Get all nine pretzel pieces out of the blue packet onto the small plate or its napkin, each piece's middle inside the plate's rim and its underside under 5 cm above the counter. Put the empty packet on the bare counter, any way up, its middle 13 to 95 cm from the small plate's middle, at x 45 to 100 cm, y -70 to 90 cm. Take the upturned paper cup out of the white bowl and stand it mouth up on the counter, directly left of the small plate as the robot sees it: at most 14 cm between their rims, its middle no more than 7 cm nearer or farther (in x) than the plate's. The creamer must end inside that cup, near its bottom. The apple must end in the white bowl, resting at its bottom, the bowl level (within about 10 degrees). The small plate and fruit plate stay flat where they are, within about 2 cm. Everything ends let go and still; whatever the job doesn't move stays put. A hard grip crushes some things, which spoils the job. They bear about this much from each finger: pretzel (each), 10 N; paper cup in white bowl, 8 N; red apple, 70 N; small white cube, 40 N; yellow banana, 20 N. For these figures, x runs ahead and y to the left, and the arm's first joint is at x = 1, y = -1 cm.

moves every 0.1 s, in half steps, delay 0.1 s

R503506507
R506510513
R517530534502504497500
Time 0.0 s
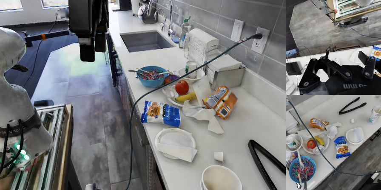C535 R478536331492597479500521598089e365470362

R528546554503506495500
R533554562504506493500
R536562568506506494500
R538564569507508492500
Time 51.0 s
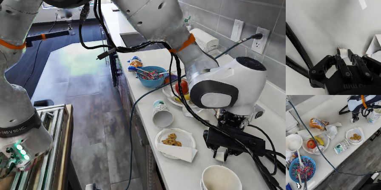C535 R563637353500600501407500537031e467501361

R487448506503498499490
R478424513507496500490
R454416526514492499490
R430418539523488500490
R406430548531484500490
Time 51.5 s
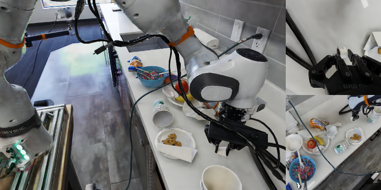C535 R563630355502600503407501536031e464497360

R394438553535482500490
R392446552534480497490
R395454551538478495490
R399458551540478491490
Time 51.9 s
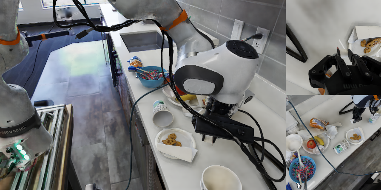C535 R552623363501598520404495529031e457489356

R402466551544476489490
R405472550546476490490
R405476550547474488490
R405476553548474489490
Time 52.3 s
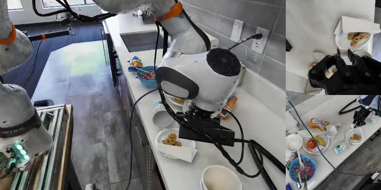C535 R540621370502591541402494519031e450483350

R410472553548474489490
R419470549546476490490
R435470542538480490490
R448470536533482492490
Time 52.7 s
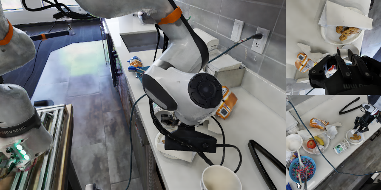C535 R527621378499579562400495506031e447482345

R457470533528484491490
R464472529526488492490
R470476526523490493490
R475478522520490494490
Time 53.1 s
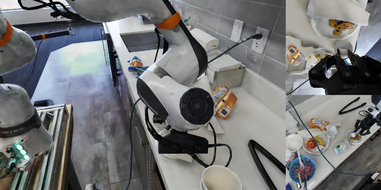C535 R522619381497573569400496500031e446482342

R481478519518492494490
R483480520518492494490
R483480520518494494490
R484482519518494494490
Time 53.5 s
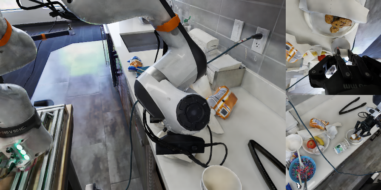C535 R519619383495569572400497497031e445482341

R489482514515496495490
R493482512512496496490
R497482510510498495490
R498482511510498495490
